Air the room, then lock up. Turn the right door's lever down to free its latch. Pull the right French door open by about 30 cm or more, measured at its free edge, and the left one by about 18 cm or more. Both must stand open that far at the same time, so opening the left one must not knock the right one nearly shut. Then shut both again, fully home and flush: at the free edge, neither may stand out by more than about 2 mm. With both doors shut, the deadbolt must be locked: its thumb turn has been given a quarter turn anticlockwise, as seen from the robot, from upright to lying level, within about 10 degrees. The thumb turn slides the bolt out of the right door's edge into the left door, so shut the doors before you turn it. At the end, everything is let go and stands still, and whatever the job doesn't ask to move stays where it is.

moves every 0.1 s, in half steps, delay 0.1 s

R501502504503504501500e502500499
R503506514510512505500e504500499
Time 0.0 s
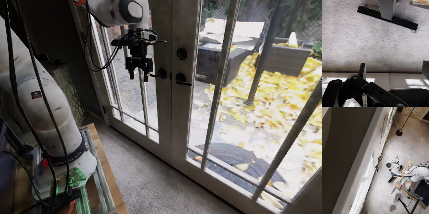C536 R471587419493595470422514561090e410476350

R509512529524528506500e507500497
R522516547538548511500e512500493
R541516559550566513500e518500491
R564510563556580513500e522500490
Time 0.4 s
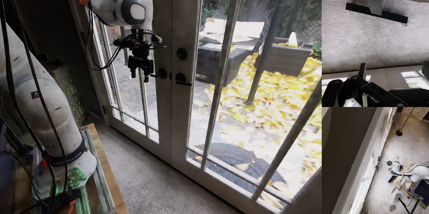C536 R472588423486597482431503572090e411476349

R593500559560594512500e521500488
R620492547560604512500e520500486
R642484526559612510500e520500484
R659480496554614507500e520500484
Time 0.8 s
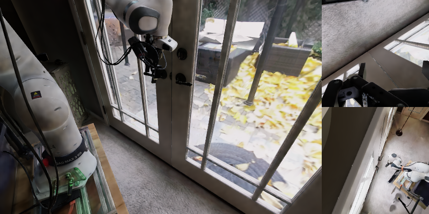C536 R486588432480596521470474592090e414476348

R663480469548612508500e515500484
R653484447539606507500e513500484
R634488437533594507500e510500486
R606492436526578505500e507500489
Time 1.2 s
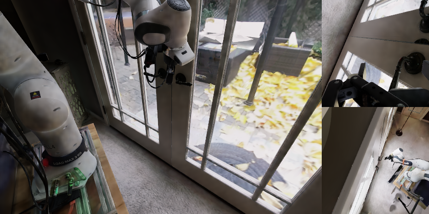C536 R513585426501585552526449582090e417476345

R572496454517556504500e504500492
R539498473510534503500e500500496
R518498491505518502500
R508498499503510501500
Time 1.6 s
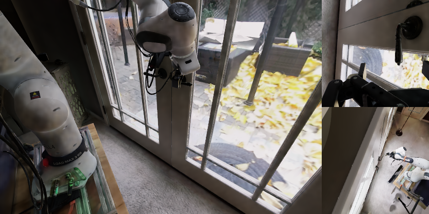C536 R521584420510582556543445572090e418476344

R506498500503508501500
R506498500503508501500
R506498500503508501500
R504500500
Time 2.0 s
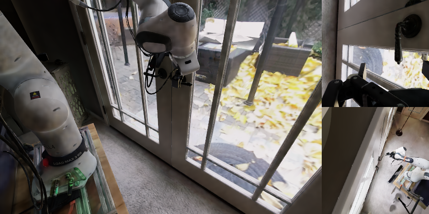C536 R521584420511582557545445570090e418476344

hold
hold
hold
hold
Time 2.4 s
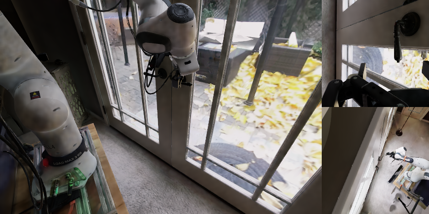C536 R522584420512581557546445569090e418476344

hold
R504504509499500498460
R507508519499500498460
R516524543500500500464
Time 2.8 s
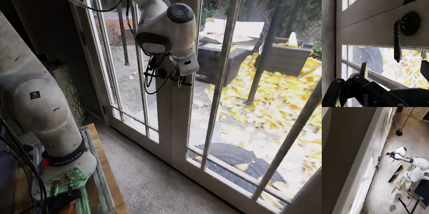C536 R522584420513581557547444569077e419476345

R524536564500500500474
R534554579500500500483
R541570587499498498492
R540574579
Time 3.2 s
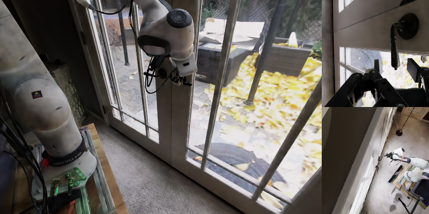C536 R523590429513581558549444567050e424477351

R539572569497496497500
R535560553497494497500
R531546544499494496500
R525530533500496496500
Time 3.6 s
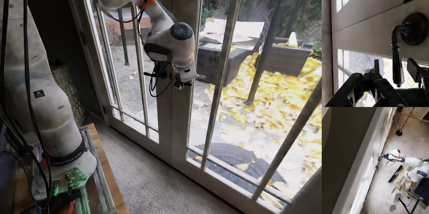C536 R525600437512582556549446568050e432480359

R522518526502496495500
R518508519502496495500
R514500514500496496500
R512498510500494496460
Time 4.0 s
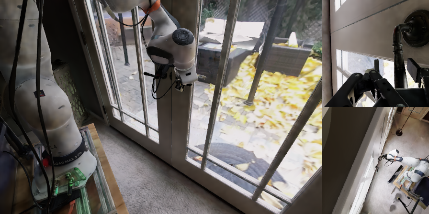C536 R527604439513582556549446568050e436482363

R511496511500494496460
R510496509500494496460
R510498509500496496463
R507504508506496504472
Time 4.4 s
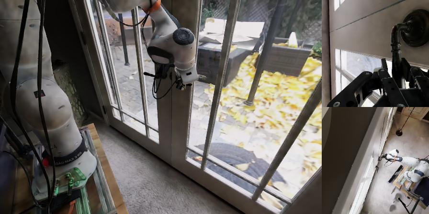C536 R528603441513581557548445568018e437482364

R501516502511498513482
R499528503526498531482
R498538505537498546482
R493544509547498557490
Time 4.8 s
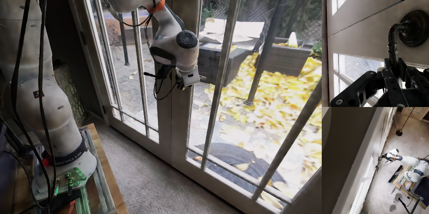C536 R528604441508578562551444565018e439483364

R490548512551498562490
R485544512548498559490
R483540513544496554490
R480530503530496540490
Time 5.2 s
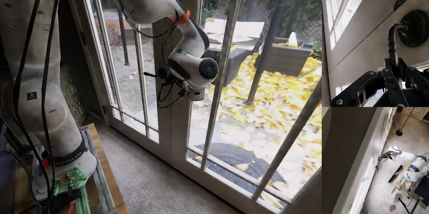C536 R527610442486558580569447550018e451489366

R476522492519494527490
R469514473509492514490
R458510456503490507490
R445508433502486506490
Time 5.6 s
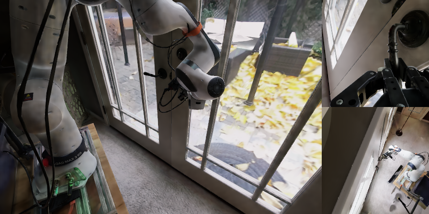C536 R525612442480550585573449546018e457493366

R430508411500482504490
R417506382496478500490
R406502358490476495490
R403498338484474485490
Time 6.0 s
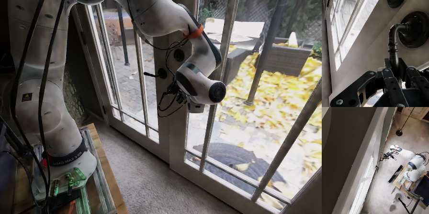C536 R521612436476548584570449550018e456491364

R403494327479476478490
R410490322476476471490
R417486324473478463490
R427482329471480457490
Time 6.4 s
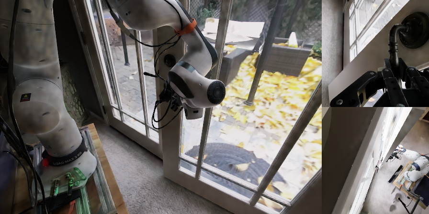C536 R511610416471557577558446561018e447485357

R434478335471482451490
R442478346473484450490
R450478354475484452490
R456480371477488455490
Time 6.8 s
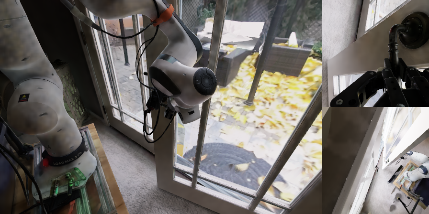C536 R502606393479572566535443574018e428478345

R463482384480490458490
R468486403485492467490
R473490418488494474490
R479494439492496484490
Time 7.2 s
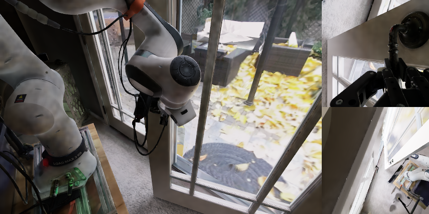C536 R498603379488579560521443580018e413477338

R485498454495498491490
R489500470496500495490
R490502480
R492502486
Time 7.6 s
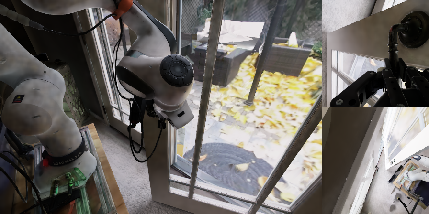C536 R497603375490580559518443580018e408477336

R492502486
R492502486
R492502486
R492502486
R492502486
R493502488
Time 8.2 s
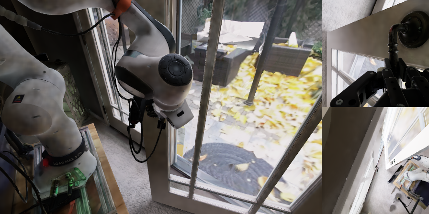C536 R497603375491580559517443580018e408477336

R495504491
R496504495
R496504500
R497502503
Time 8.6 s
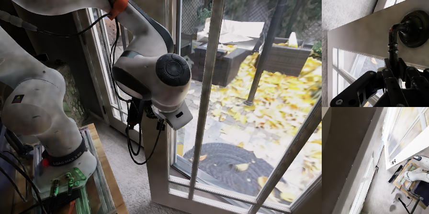C536 R496603373491581558517444581018e406477335

R498502505
R498502505
R498502505
R498502505
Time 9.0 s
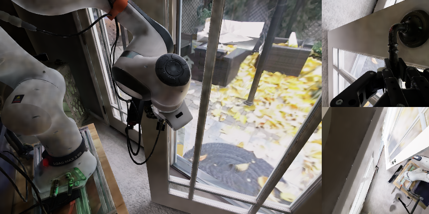C536 R496603373492581558518444581018e406477335

R498502505
R498502505
R498502505
R498502505
R498502505
R498502505
R497502503
R497502503
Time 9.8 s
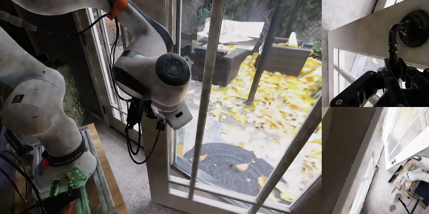C536 R496603373492581558518444581018e406477336

R499496498500500500532
R501488491500500500532
R501472480500500500532
R508452469501498497523
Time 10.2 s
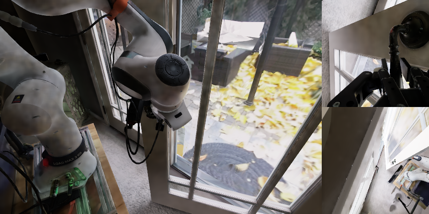C536 R495603373490582557520446582036e405477335

R498422460500492494514
R486396456500488489505
R459370460498478484500
R432354468497472480500
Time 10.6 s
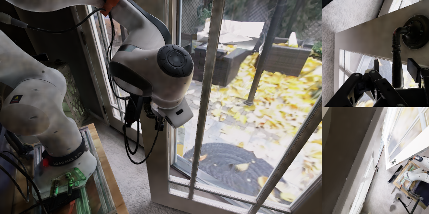C536 R493596367488584554514448584050e397479334

R406342482495462474500
R388340493492456469500
R374346507493450464500
R365356516494448462500
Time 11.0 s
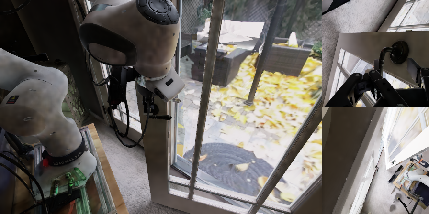C536 R480576367484587547491451587050e375488332

R360370531495444459500
R359382545495440459500
R363400567496436456500
R367414584495434457500
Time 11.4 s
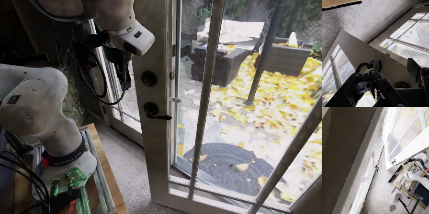C536 R463561372486591540465458584050e355503327

R382440613495438459500
R393458636497444465500
R418488652498458471500
R443510662500472477500e505498492
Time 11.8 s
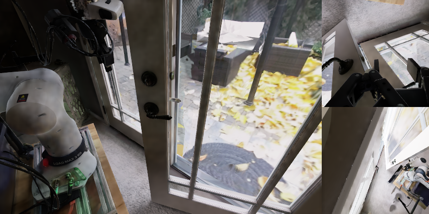C536 R447553388494595531436473572050e347517318

R477532667500492483500e514462525
R501546666500504489500
R521556665503520497500
R533562667506528504500
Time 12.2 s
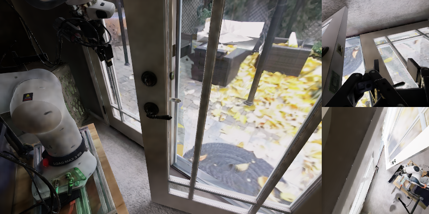C536 R443561414506596528434483573050e349514320

R545564665508540510500
R553564664510548515500
R559558662513556518500
R563556662517562522500
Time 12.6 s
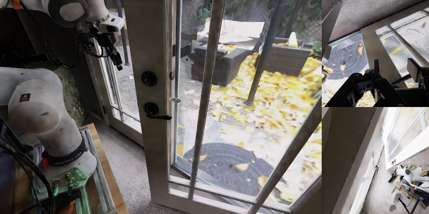C536 R449572432511595528451481585050e353504332

R563550656520566525500
R561546650522566526500
R561540644525568527500
R561538639528568528500
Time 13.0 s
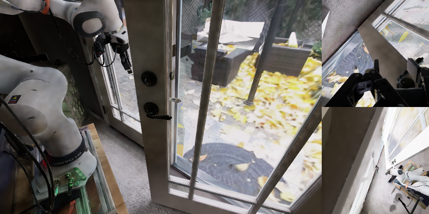C536 R458583450514594529487472595050e364493352

R560534636530568529500e626450602
R559532634530568529500e632458596
R556530631533564530500
R554528627533562530500
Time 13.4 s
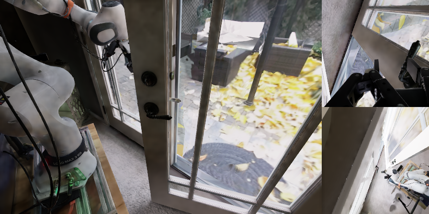C536 R467592464517593533525464590050e377488368

R549526612530552527500
R543522597527542522500
R534520579521526516500
R527520565516514509500
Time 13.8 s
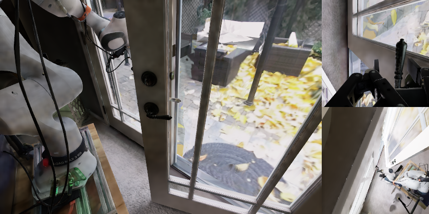C536 R473601478516591539554459574050e392487380

R520518554510506505500
R520518548509502501500
R522514541507498497500
R525512538507496495500
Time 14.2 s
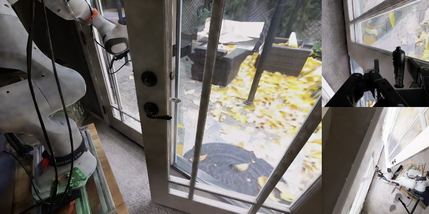C536 R473606482513590541559460570050e395489386

R525506531504496494460
R523498528504496494460
R522492524504496494460
R519490523504496494463
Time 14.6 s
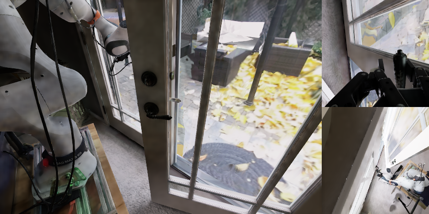C536 R474608484514590541559459569033e396490388

R515494518502494495472
R512498515503494497480
R512498515503496497480
R511498513501496497480
